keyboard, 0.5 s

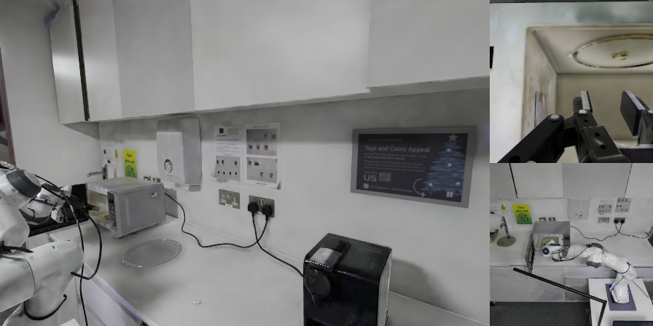R -842 415 1311, 56 49 67, -77 1 64, 33. Camera 554, 0 13 99, 100 1 0

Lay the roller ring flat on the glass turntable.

> a1 s1 x1
